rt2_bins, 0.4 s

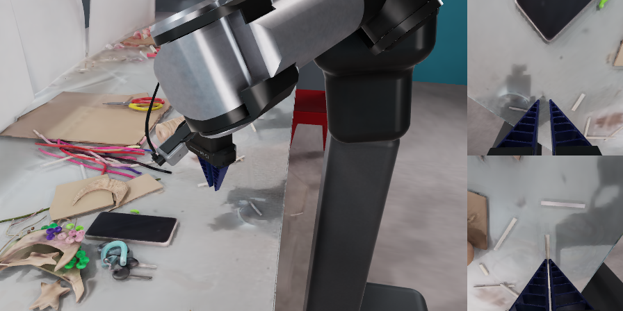R 219 -202 42, -1 0 -100, -94 -35 1, 5. L 238 169 58, 0 0 -100, 78 -62 0, 17. Camera 71 831 520, 16 -85 -50, -98 -19 0

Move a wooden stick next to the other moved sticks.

0 145 170 128 128 128 153 255 128 128 128 128 128 128 209
